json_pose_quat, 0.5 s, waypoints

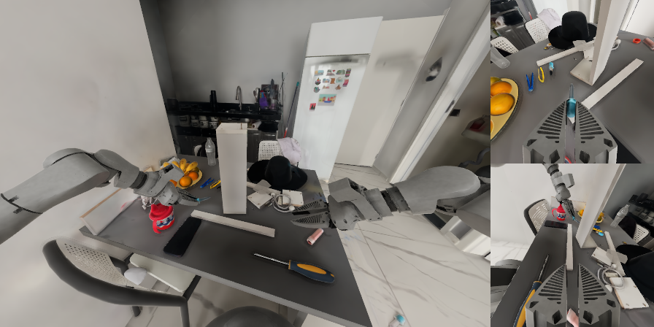R 382 -152 138, 36 69 -63, 93 -29 22, 26. L 521 249 85, 46 -44 -77, -79 -60 -13, 20. Base. Camera 38 26 524, 89 0 -46, 0 -100 0
{"right": {"position": [0.382, -0.152, 0.138], "rotation": [0.168, -0.698, -0.574, -0.395], "gripper": 0.026}, "left": {"position": [0.521, 0.249, 0.085], "rotation": [0.095, 0.833, -0.436, 0.328], "gripper": 0.020}, "base": [0.000, 0.000, 0.000]}

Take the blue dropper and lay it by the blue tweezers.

{"right": {"gripper": 0.027}, "left": {"position": [0.628, 0.279, 0.047], "rotation": [0.125, 0.869, -0.302, 0.371], "gripper": 0.000}}
